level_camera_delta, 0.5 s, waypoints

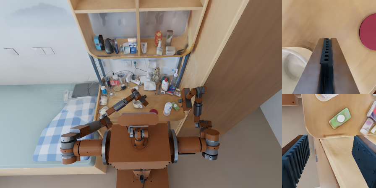R 330 1076 612, 0 97 25, -2 -25 97, 47. L 8 1237 724, 28 94 19, 62 -3 -79, 0. Camera 1339, -1 83 55, 100 2 0

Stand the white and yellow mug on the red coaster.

R499498503500500500501 L429474519500496501564
